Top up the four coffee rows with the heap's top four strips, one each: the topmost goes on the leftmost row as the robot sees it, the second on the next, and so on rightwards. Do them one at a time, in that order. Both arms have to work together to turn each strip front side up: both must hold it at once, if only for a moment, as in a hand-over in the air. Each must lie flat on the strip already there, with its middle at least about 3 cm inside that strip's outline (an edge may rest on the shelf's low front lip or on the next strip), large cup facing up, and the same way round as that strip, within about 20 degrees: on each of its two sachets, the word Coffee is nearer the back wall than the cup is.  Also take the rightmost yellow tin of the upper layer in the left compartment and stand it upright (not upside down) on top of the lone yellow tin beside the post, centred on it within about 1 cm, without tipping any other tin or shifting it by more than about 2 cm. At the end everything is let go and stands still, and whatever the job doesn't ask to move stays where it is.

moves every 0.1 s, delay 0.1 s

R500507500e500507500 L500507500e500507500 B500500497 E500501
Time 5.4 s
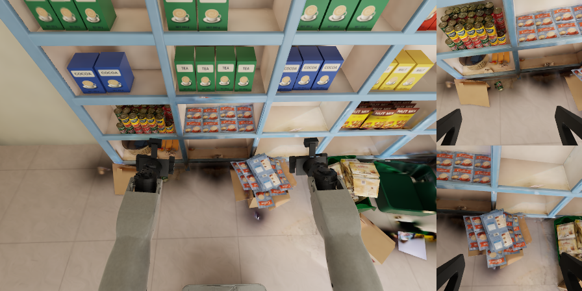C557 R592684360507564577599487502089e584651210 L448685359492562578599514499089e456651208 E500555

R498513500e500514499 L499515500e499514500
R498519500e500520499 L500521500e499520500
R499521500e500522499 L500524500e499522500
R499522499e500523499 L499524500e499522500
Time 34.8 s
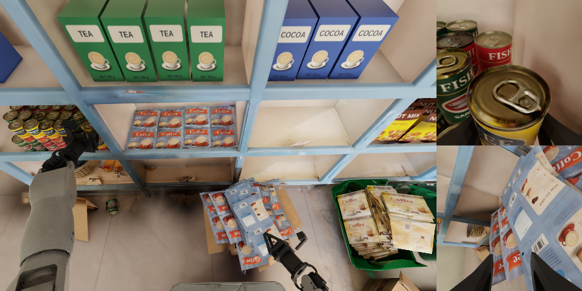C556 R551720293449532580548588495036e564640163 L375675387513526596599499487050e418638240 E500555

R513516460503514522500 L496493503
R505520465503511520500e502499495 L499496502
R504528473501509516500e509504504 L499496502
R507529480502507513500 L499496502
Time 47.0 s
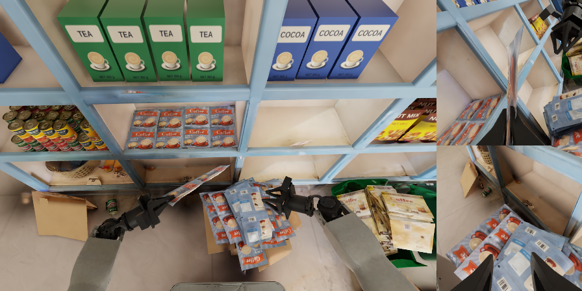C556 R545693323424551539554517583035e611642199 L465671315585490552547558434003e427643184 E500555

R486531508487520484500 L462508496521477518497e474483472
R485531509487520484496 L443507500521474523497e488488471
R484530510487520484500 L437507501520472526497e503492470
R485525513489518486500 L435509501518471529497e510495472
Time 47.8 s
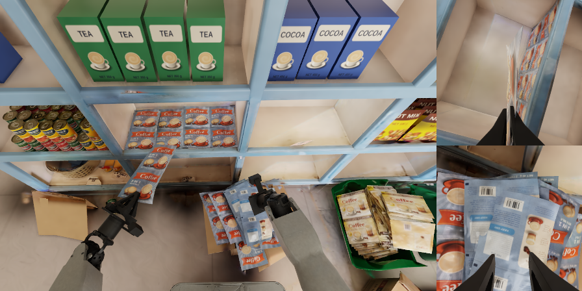C556 R539717329481588542592501539031e576651202 L431676320544499590527596487003e429639172 E500555

R494504503498503499500e467501500 L477517544500481518497
R496502499e482501498 L487513556500485515497
R499502499e495501499 L491509560500487513497e507517548
R492503495e504501498 L494510558500493507497e499513551
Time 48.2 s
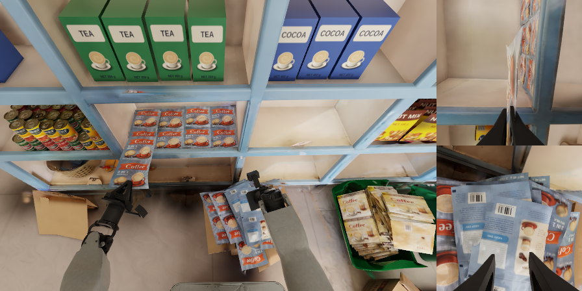C556 R539717332486590542594498534031e563651203 L421683336518507598504600492003e435644182 E500555

R498503495e506501498 L497506536500499503497
R502502498e505501499 L493506535
R501502499e506502500 L493503524
Re506502501 L495511532
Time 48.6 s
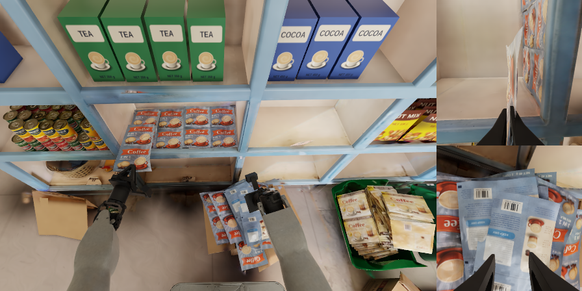C556 R538718331485590541594499535031e563651203 L420686352514508599500600492003e435647197 E500555

Re506502501 L500503526
Re506502501 L498506536
Re506502501 L497502527
Re507502501 L496508534
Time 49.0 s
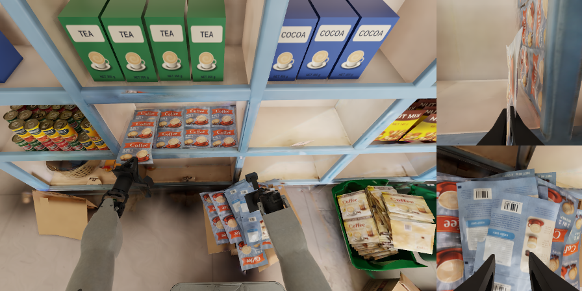C556 R538718331485590541594499535031e562651203 L419689362514508599500600491003e434648209 E500555

Re507502501 L499503527
Re507502501 L497507534499500500497
Re507502501 L498502528
Re507502501 L497506531e496495534
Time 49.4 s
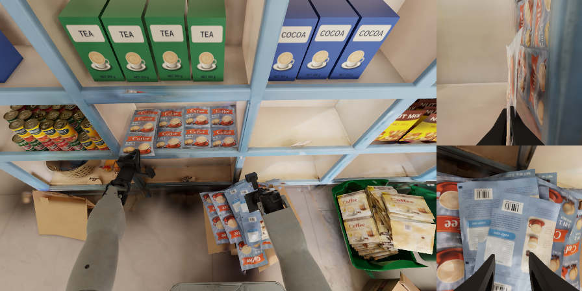C556 R537718331485590541594499535031e562651203 L418692373514509599501600490003e434648221 E500555

Re507502501 L500507533500500501497e497493538
Re507502501 L497511528498500501497
Re506502501 L494505522499499501497
Re506502501 L498505517499500500497
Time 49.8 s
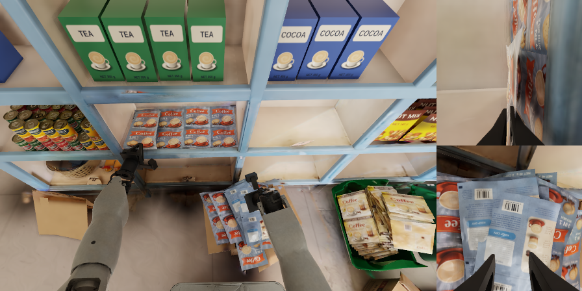C556 R537718331485590541594499535031e562651203 L417696384514511598501599488003e434645234 E500555

Re506502500 L500510515
Re507502501 L501508509
Re506502501 L502503504
Re506502501 L502500501
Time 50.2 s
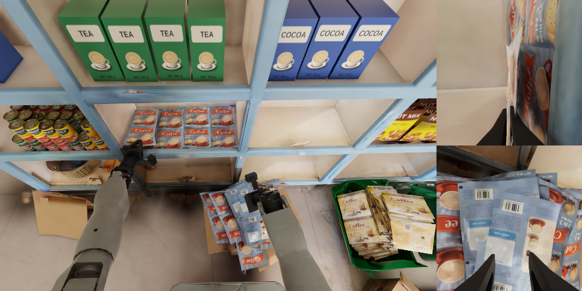C556 R537718331485590541594499535031e562651203 L416698389513513598501599487003e434643241 E500555

Re506502500 L502502499
Re506502501 L502502499
Re507502501 L502502499
Re507502501 L501502499
Re506502501
Re507502501
Re507502501
R500507508500501500500 L499499504
R501512515500503500500 L497498507499500500497
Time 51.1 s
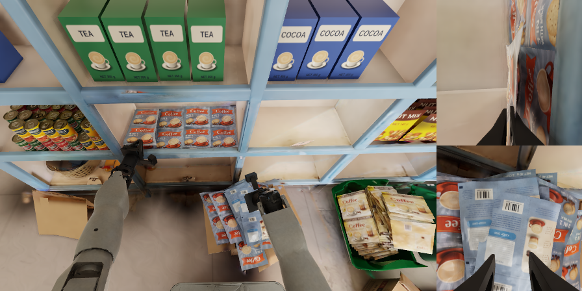C556 R537718331485590541594500535031e561651204 L416697389514512598500599488003e434643241 E500555

R500517524500505501500 L497498507494500500514
R499517532501507501500 L497499507490500500506
R497518535501507501500 L498500504487500500513
R495519534501506501500 L498502500485499500508
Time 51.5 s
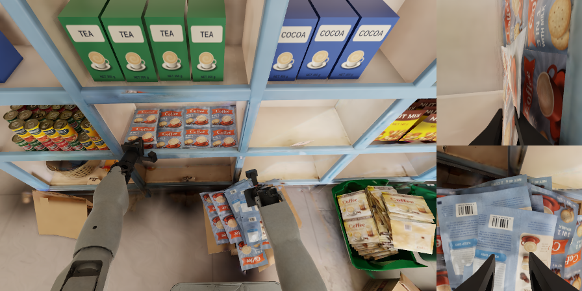C556 R539726339488590542596500528031e556651212 L416697391515522596500597477012e434643242 E500555

R496519533500506501500e491497537 L498501496487499500513
R498519533500507500500e495496539 L498501494489500500509
R500518524501504500500 L498505487493500500505
R500517513 L496504482
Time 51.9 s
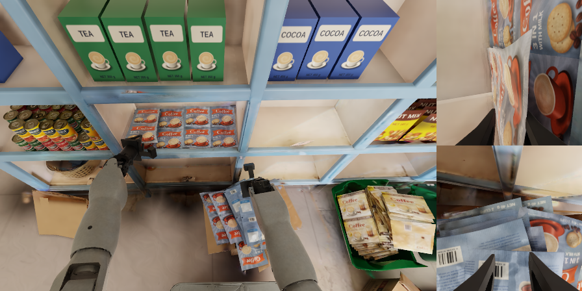C556 R537734351492590543598500519031e552649224 L417696391515538591501592462024e433644240 E500555

R500514501 L496504479
R500513494 L496506478
R501507490e513504493 L497499469498499500511
R501504492e515504494 L497497475499499500511
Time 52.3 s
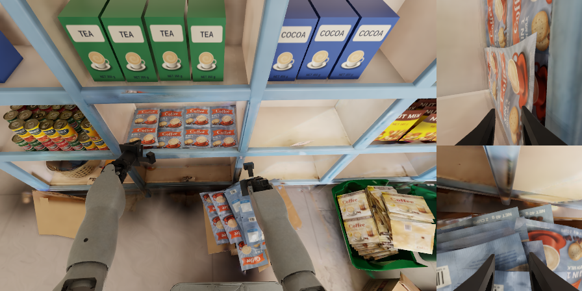C556 R537737353492589544598500518031e552649228 L417696384516538591501592461027e432645232 E500555

R506505488 L497496467499499501507e489504463
R512504492 L496502474e490502473
R510506485 L503493467498501500511
R506506488 L502500474497501499511
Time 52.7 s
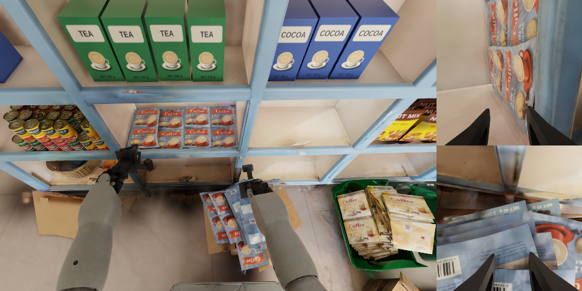C556 R536737350490589544598502519031e555650225 L418692373515539591501592461037e430647219 E500555

R507508483e514504487 L509490468499501498507
R507506480e517505484 L514496462491507490500
R512507475 L522491462487512481500
R512507474 L524494466485515479500
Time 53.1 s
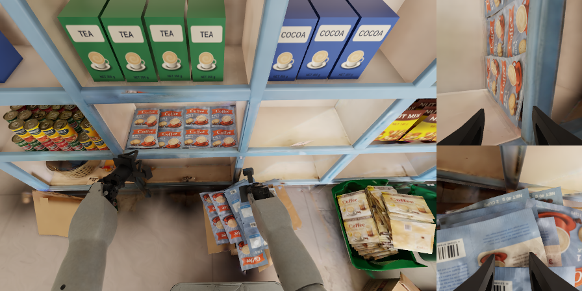C556 R536737345489589545598502519031e558651220 L423688361526542587509588454045e429647209 E500555

R509507474 L526492469485515479500
R507504480 L530488471486515478500
R506501487e512502490 L529489470486515479500e484495496
R505492493499502501500e512502491 L529490469486515479500e482495498
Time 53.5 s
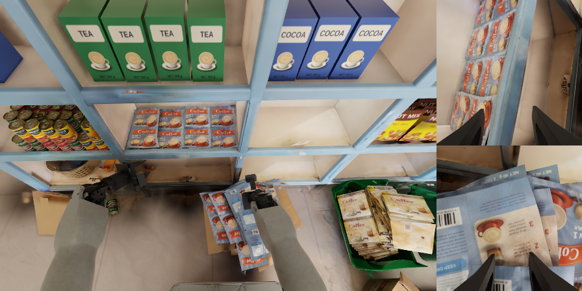C556 R538737338490589544598502519031e560651213 L436684348558545568524571434045e426646205 E500555

R507484498501503504500 L527492468485515480500
R507479492504507509500 L527492469485515479500
R506478484506509514500 L530492469485515479500
R506488466507512520500 L528493470484515479500
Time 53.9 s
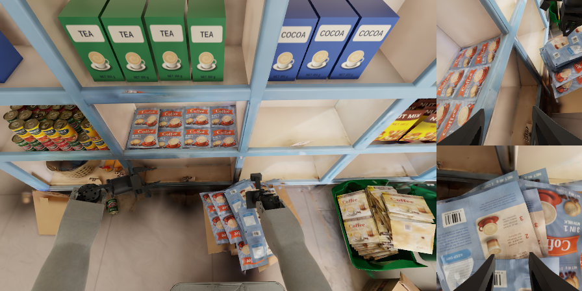C556 R541729337485586548599510512031e563651207 L449678335584532544526548416045e421644205 E500555

R503498452508513523500e501494439 L528492470484515479500
R503504443508515525500e501490435 L527490472485515479500
R507504441508515525500e500486436 L528490471485515478500
R512502442508516525504e497484439 L526492474486513480500
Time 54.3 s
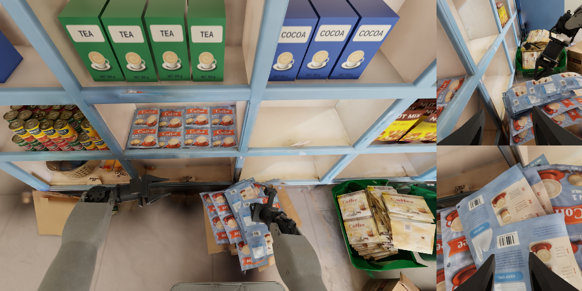C556 R541726323469573561592540499031e562648188 L462673323598510519516522404045e421644207 E500555

R513500444509517526500e495482444 L525494477487512482500e492498504
R508500444509516526505 L522495479489510485500e486496504
R506502444508515525500 L513497481491510489500
R506503447507515524500 L498497493495504494500
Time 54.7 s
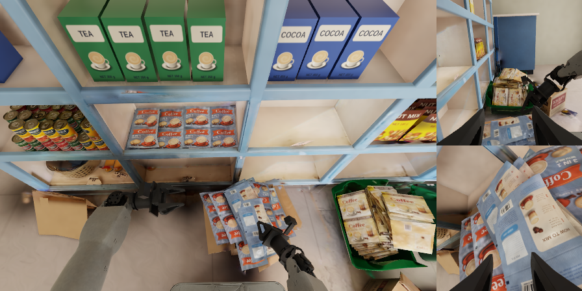C556 R547723304462550578570571489036e561642168 L474670313599486503503503400045e420644208 E500555

R507503449507515524500e500484467 Le483494505
R506504453507515523500e506487473 L499502499e477491505
R507507454507513522500 L495503498
R512517459506513520505 L491500502
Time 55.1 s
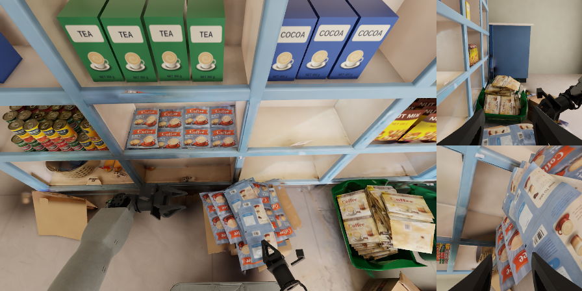C556 R548721286465525590537592488037e558636157 L475670311598482501500499400045e416642209 E500555

R509523463505512518505e502501499 L497500502e485494506
R500528472504509516500e508507508 L501502498e482492506
R501530481504506512500 L498503498
R510528491503506509500 L493501503
